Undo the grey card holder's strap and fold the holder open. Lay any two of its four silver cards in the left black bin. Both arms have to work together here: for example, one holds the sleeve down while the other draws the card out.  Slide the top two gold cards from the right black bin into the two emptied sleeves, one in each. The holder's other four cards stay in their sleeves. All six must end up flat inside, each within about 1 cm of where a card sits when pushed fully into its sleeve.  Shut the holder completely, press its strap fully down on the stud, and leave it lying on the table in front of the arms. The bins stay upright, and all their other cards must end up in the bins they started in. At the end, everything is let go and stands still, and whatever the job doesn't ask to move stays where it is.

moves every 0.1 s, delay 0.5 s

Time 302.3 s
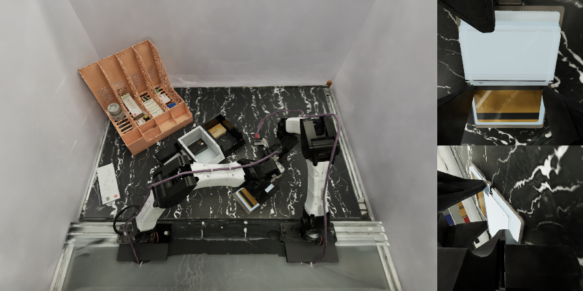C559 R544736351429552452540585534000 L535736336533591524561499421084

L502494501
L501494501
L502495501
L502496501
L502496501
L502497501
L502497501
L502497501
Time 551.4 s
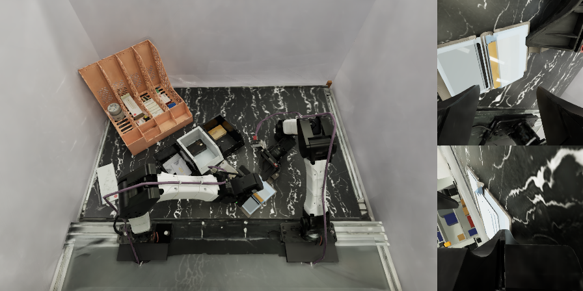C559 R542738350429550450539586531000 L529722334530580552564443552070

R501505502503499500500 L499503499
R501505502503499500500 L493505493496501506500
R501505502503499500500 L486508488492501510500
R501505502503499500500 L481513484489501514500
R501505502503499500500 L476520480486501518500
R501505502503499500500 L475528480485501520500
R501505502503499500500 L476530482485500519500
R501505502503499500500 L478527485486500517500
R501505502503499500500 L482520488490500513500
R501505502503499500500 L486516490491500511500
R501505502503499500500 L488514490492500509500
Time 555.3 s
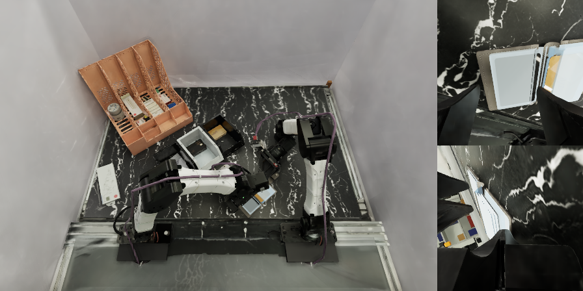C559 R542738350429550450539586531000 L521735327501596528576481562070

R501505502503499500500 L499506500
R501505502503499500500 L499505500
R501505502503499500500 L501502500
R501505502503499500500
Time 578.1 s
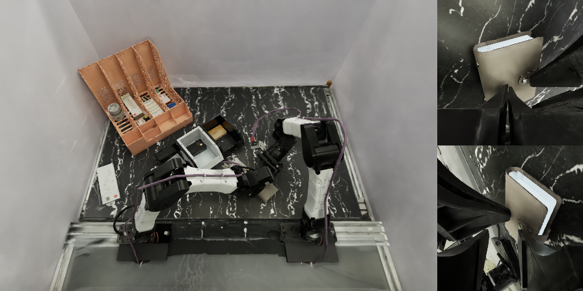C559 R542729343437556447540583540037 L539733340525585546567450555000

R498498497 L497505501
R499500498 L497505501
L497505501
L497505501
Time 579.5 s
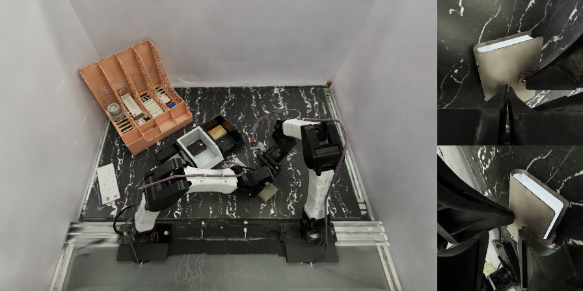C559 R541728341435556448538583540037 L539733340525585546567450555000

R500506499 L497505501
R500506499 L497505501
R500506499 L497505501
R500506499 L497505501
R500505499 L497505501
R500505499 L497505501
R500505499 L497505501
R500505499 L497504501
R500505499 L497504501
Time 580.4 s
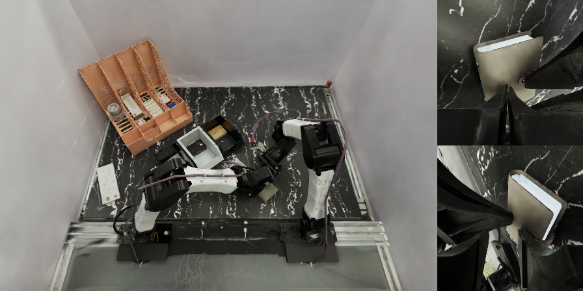C559 R541729341435555448539583539037 L539733340526585546567450555000

R500505499 L497505501
R500505499 L497505501
R503501502 L495500500
R506497504 L493495498
R512494513501500498500 L487487493
R517490521503500496500 L481480488
R518486527505500494500 L476473484
R519483529506500493500 L477467482
R517483521504500493500 L484465484
R515481518502500492500 L490460484501501497500
R514479519502501491500 L491458482501501496500
R512479518502501492540 L492462483501501496540
R510481515501502492540 L494465485501501495540
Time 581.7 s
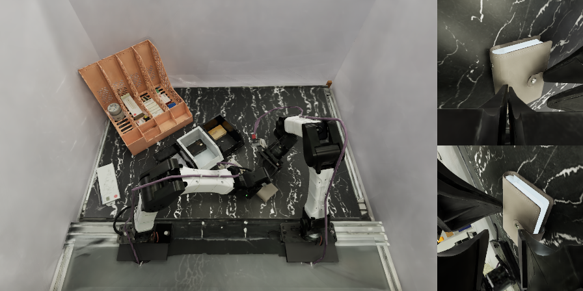C559 R543727348435558452541581543037 L531732338520586546569454556000

R510486506498501494540 L498472489501500495540
R509489503498501494516 L501477492501500496540
R509491501498500495512 L503479494501500496540
R509492502498500496500 L505479494501500495537
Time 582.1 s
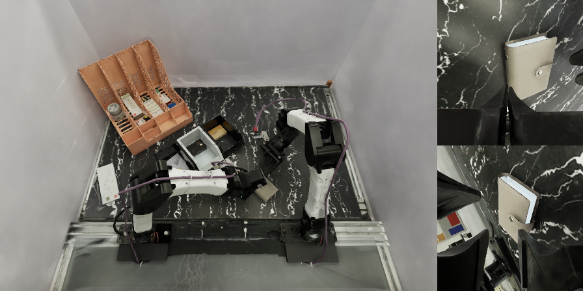C559 R545724354437563455544577547048 L527726335520587546570455556006

R508492502499500496500 L506478494501501495515
R508492503499500496500 L507478494501501494508
R507492502500501497500 L507479495501501494500
R505494501 L506482498501500495500
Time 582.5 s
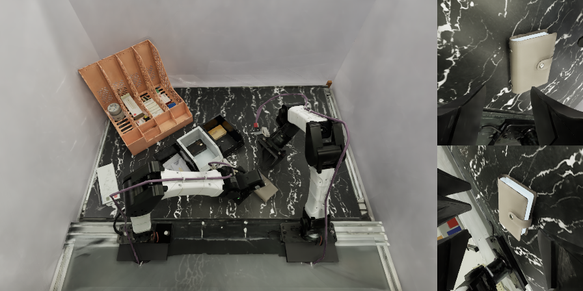C559 R545722355438565455546576546090 L525724333519587546570455556078

R503497499 L505489500500500497500
R501497499 L504495501
R500498500 L504498501
R499498501 L503500500
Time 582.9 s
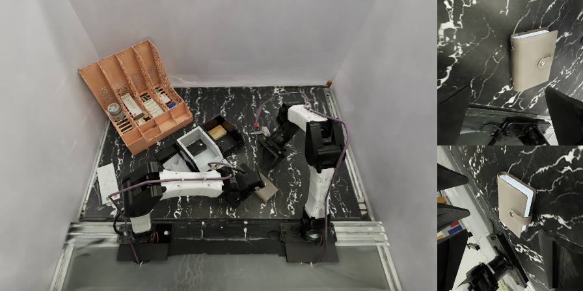C559 R546721356440566455548575546091 L526721332521586546569453555092

R499498501 L501502500
R499498501 L501503500
R499498501 L500503500
R499498501 L500503500
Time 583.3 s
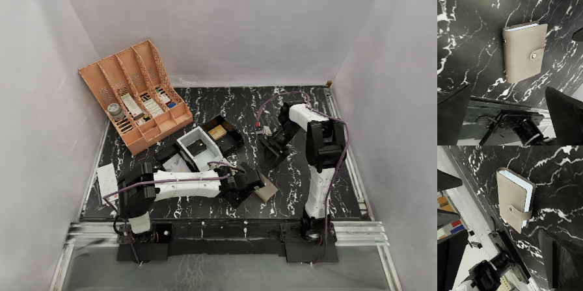C559 R547721356440566454549575544091 L527718332523585547568451555092

R499498501 L500503500
L500503499
L501503499
L501502499
L501502499
L501502499
L500502499
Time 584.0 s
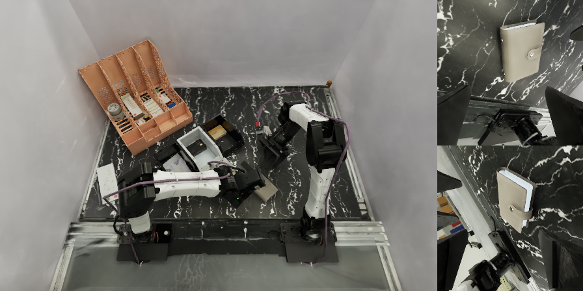C559 R547721356440566455549575545091 L527718332523585547568451555092

hold
hold
hold
hold
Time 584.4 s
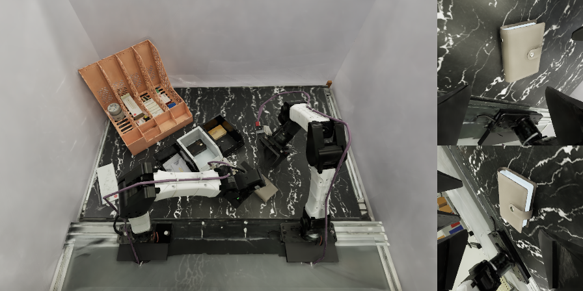C559 R547720356440566455549575545091 L527719332523585547568451555092

hold
hold
hold
hold
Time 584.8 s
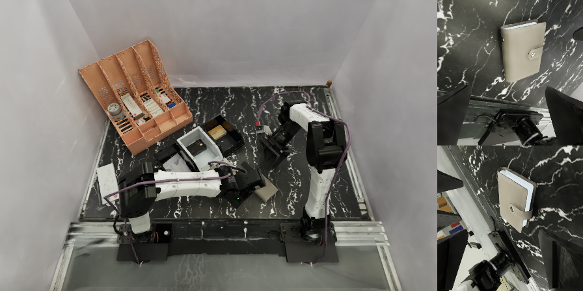C559 R547720356440566455549575545091 L527719332523585546568452555092

hold
hold
hold
hold
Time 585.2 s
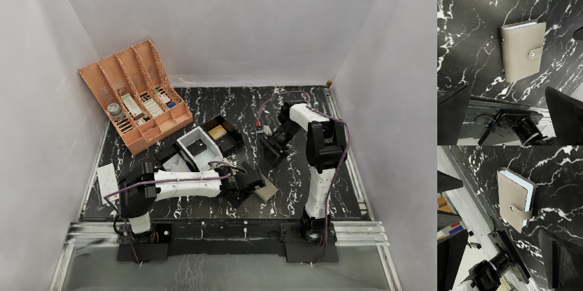C559 R547720356440567455549574545091 L527719332523585546568452555092

hold
hold
hold
hold
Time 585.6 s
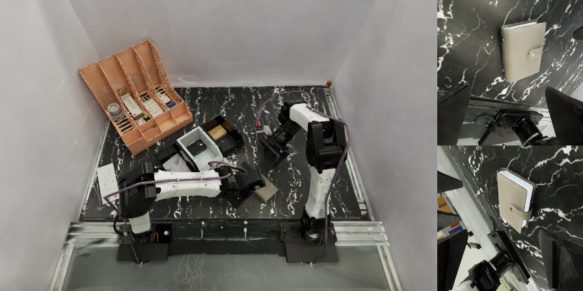C559 R547720356440567455549574546091 L527719332523585546568452555092

done
